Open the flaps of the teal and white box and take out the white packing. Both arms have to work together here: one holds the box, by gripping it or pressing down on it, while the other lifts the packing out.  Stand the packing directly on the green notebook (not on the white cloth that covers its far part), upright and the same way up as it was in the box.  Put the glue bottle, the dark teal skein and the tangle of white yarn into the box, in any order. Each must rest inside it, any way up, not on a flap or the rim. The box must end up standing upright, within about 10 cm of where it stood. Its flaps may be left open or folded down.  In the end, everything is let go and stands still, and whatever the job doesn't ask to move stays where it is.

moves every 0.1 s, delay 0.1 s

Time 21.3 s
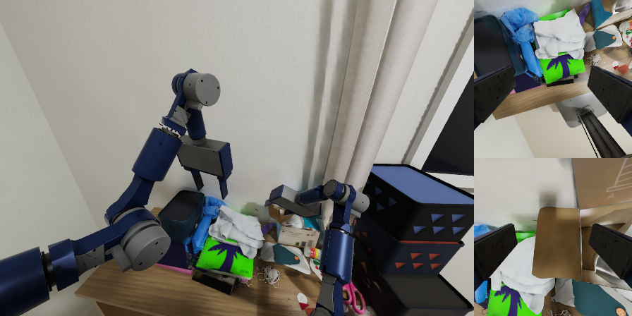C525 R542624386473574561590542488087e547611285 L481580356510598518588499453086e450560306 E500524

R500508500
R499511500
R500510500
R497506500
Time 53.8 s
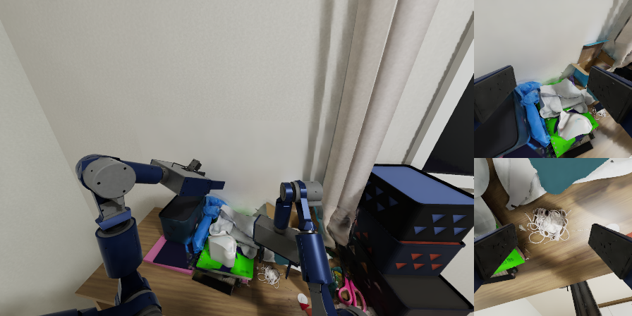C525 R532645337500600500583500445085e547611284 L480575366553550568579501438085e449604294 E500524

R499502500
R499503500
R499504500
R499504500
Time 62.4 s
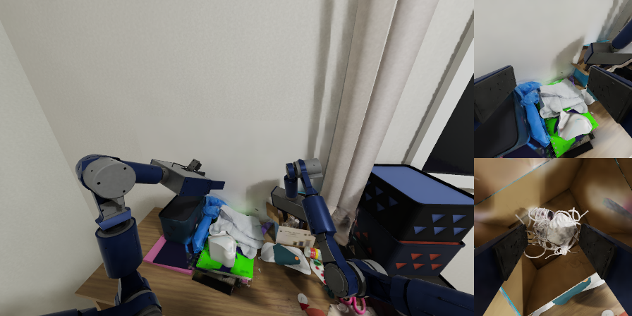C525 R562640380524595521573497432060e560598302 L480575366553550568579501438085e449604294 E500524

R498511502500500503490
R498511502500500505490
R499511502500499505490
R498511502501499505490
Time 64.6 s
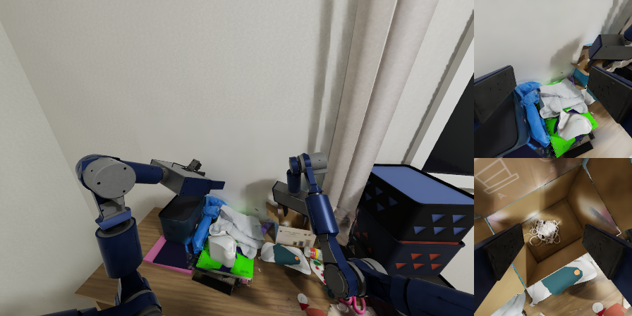C525 R562629377524593527576500435070e560598302 L480575366553550568579501438085e449604294 E500524

R502467466502484499489
R504471464501482499488
R504472465501482499491
R504471465502483500489
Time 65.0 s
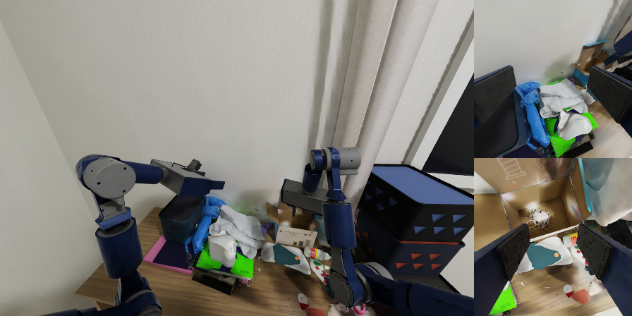C525 R563615364517592535590500456054e564602302 L480575366553550568579501438085e449604294 E500524

R504471465502483500491
R503484480501490499500
R501496496
hold
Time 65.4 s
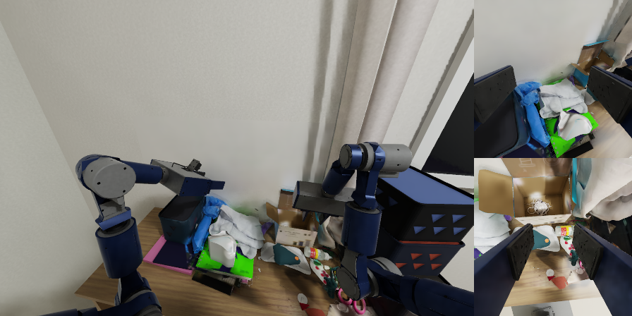C525 R564606353511591539596500474045e569602303 L480575366553550568579501438085e449604293 E500524

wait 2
R500502500499500501500e497501498
R502510501498500503500e489506493
R506522500496500504500e481513485
R511535496493500504500e474516479
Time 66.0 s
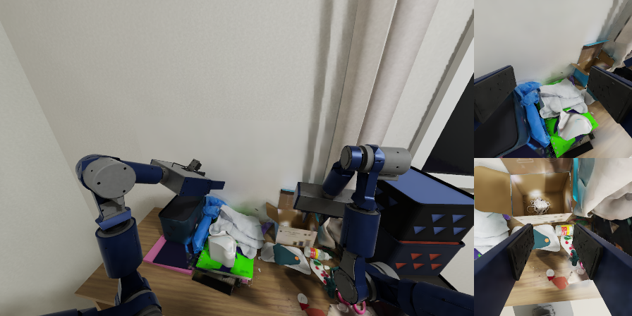C525 R565610353508593537596502474045e566603301 L480575366553550568579501438085e449604293 E500524

R517547489489501504500e469516474
R522556478486502503500e468514472
R524560467484502501500e470512471
R523558460483501500500e474509474
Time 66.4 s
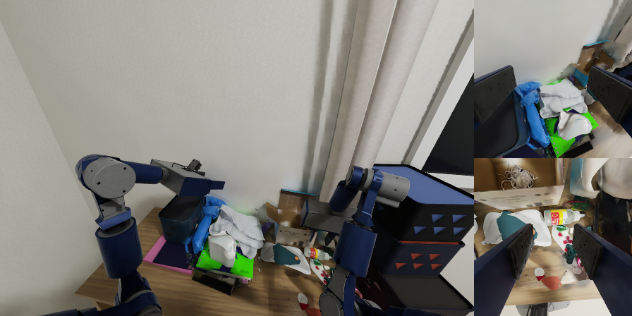C525 R573630347505598521596501473045e554610291 L480575366553550568579501438085e449604294 E500524

R518547461485500500500e480505479
R510528473491500500500e488502487
R503510489496500500500e495501495
R500502497
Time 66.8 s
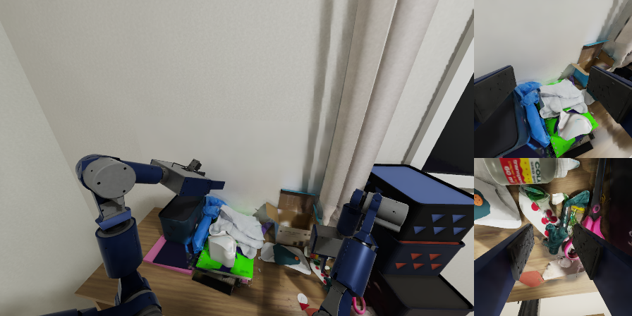C525 R579646334505600504596496472045e547612284 L480575366553550568579501438085e449604294 E500524

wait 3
R501501501
R501503501
R501504500
R501504500
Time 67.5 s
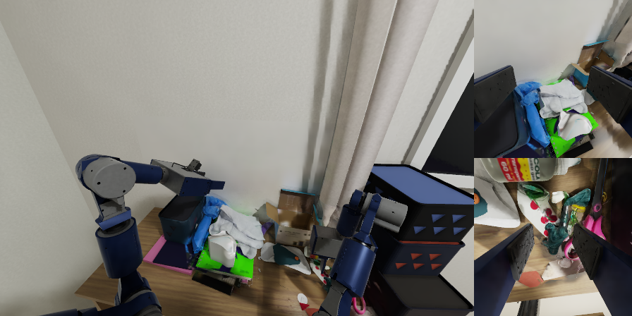C525 R580647334505600503596496473045e547612283 L480575366553550568579501438085e449604294 E500524

R501503500
R501503501501501500500
R501503501
R501504500
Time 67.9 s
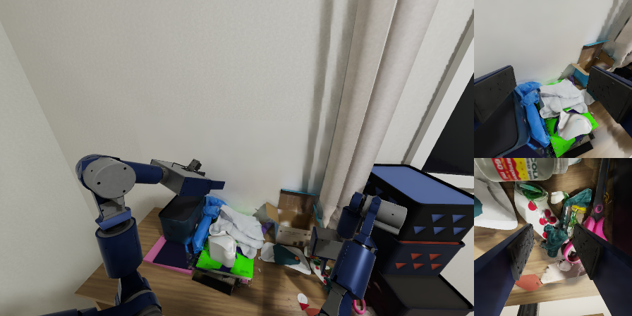C525 R580648334505600504596496473045e547613283 L480575366553550568579501438085e449604294 E500524

R501504501
R501502501
R501502500
R501504500
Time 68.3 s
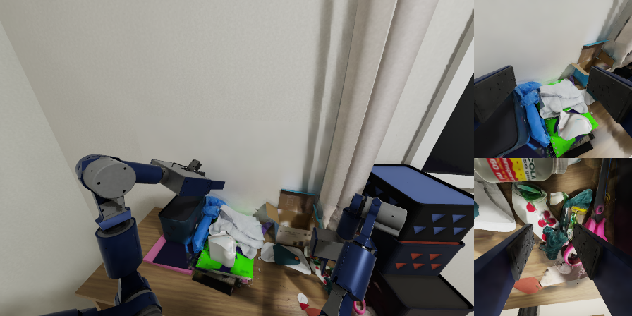C525 R580650334505600504596496472045e547613282 L480575366553550568579501438085e449604294 E500524

R501504500
R501504501500501500500
R501503501
R500503500
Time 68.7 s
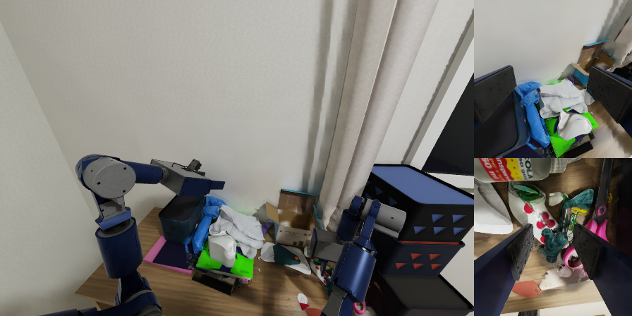C525 R581651335505600504596496472045e547614282 L480575366553550568579501438085e449604294 E500524

R500504500
R500504500
R501503500
R500504500
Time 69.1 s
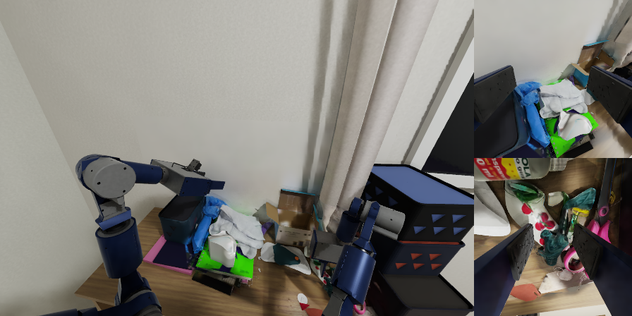C525 R581653335505600504596496472045e547615281 L480575366553550568579501438085e449604294 E500524

R500504500
R500504500
R500504500
R500504500
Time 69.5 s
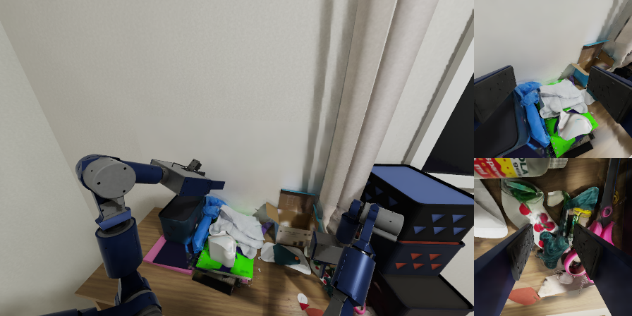C525 R581655335505600504596496472045e547615280 L480575366553550568579501438085e449604294 E500524

R500504500
R500503500
R500503500
R500504500
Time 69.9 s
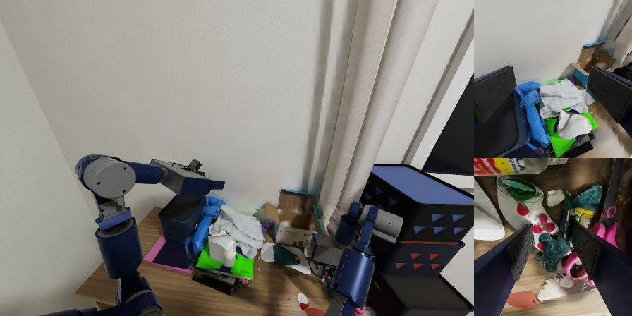C525 R581656335505600504596496472045e547616280 L480575366553550568579501438085e449604294 E500524

R500504500
R500504500
R500500500
R500500500
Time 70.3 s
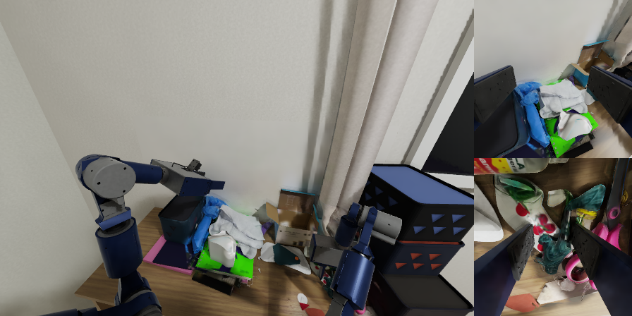C525 R581657335505600504596496472044e547616279 L480575366553550568579501438085e449604294 E500524

R500500500
R500499500
R500498499
hold
R500500500500500500477
R500500500500500500477
R500500500500500500489
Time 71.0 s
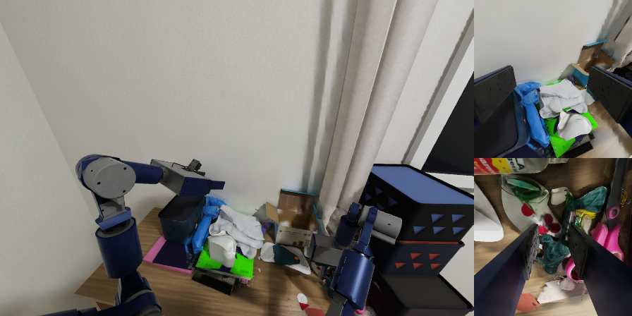C525 R581657335505600504596496472032e547616279 L480575366553550568579501438085e449604294 E500524

R500500500500500500490
R500500500500500500490
R498483500
R495467501
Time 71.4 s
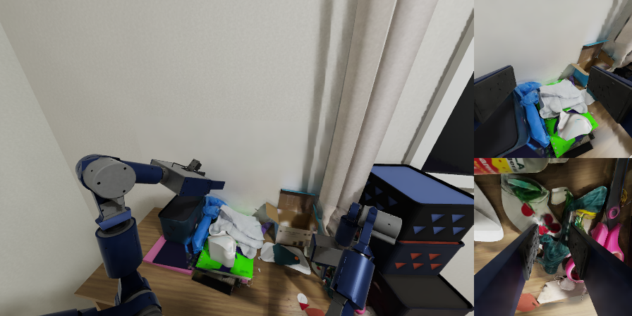C525 R581656334505600504596496471032e547615280 L480575366553550568579501438085e449604294 E500524

R489464508504505499490
R483466513507511497490
R478467518508513497490
R476468521509514497490
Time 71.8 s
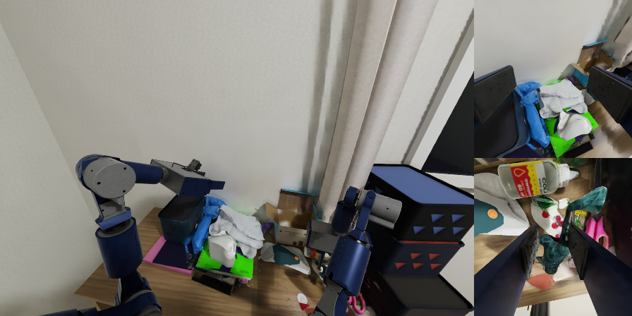C525 R576642338508599509592496461032e543609283 L480575366553550568579501438085e449604294 E500524

R477470524510514496490
R478471526510514496490
R478472528509514497490
R479473530509514497490
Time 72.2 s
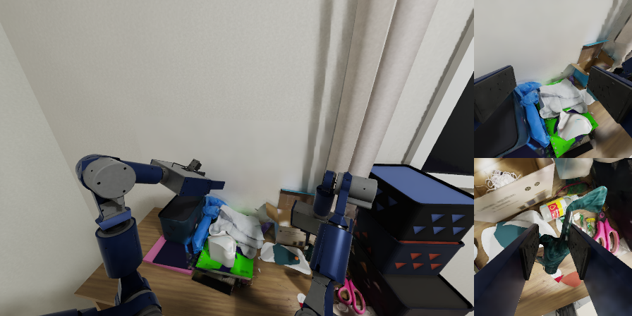C525 R566629348517596520580498440032e536601282 L480575366553550568579501438085e449604294 E500524

R479473532509514496490
R479473532509514496490
R488484518506508498490
R497495505
